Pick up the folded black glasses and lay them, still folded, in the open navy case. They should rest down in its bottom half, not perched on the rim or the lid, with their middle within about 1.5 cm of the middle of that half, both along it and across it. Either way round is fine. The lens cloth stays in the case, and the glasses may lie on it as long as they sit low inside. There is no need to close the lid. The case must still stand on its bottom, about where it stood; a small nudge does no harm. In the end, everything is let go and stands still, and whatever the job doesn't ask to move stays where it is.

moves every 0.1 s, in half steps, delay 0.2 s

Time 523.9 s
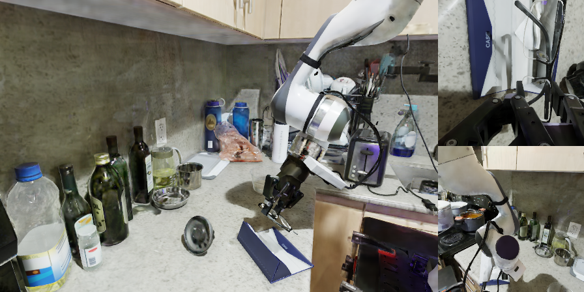C518 R535601399451584476424445465033e603449367

R519508477498502512490
R519510477498502512490
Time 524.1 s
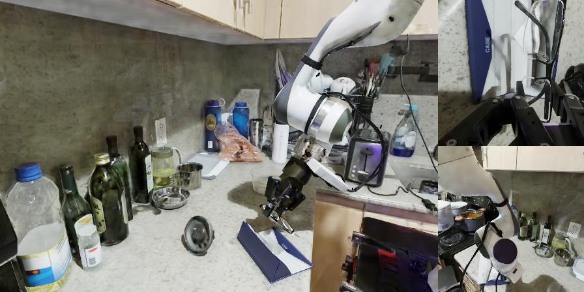C518 R535601398449582475425443466033e603449367

R517508483499500510490
R515504486500500506490
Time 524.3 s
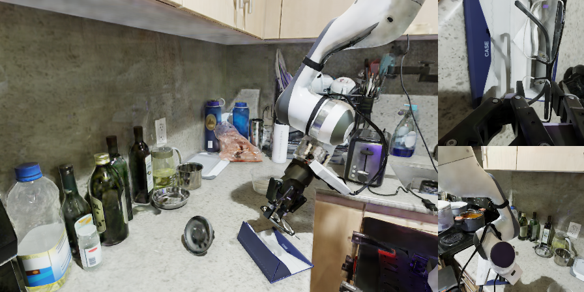C518 R536602396447581475426441467033e603449367

R512502491
R512498491
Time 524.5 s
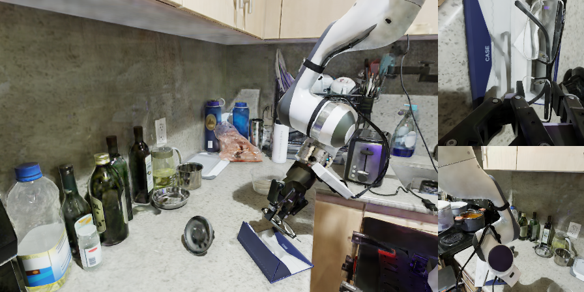C518 R536603396446580474427440468033e603450368

R511498493
R511498493
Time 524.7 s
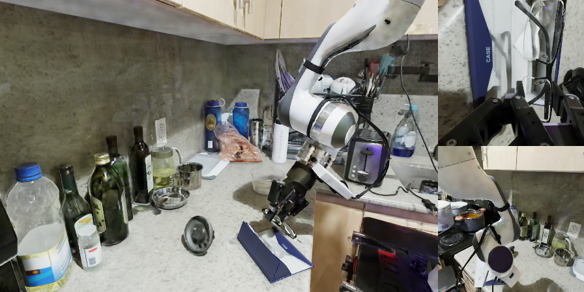C518 R536603395446580474427440468033e603450368

R511498493
R508498494
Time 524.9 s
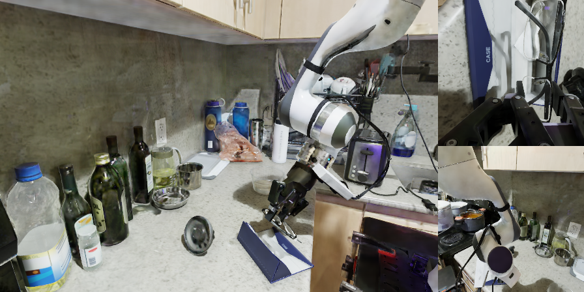C518 R536603395445580474427439468033e603450368

R506496496
R501494498
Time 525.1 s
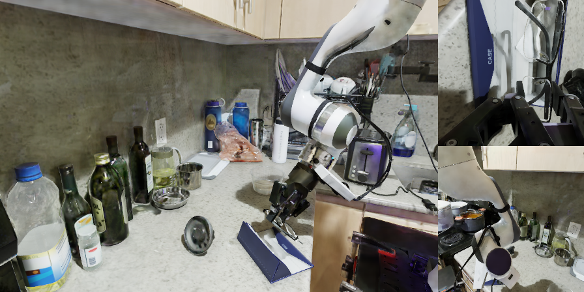C518 R537603395445579474428439468033e604450368

R500494500
R500494500
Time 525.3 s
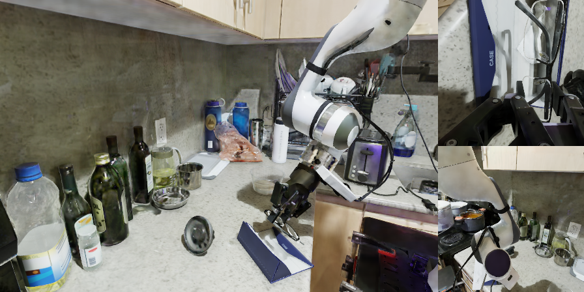C518 R538604395444579474428439468033e604450368

R500494500
hold
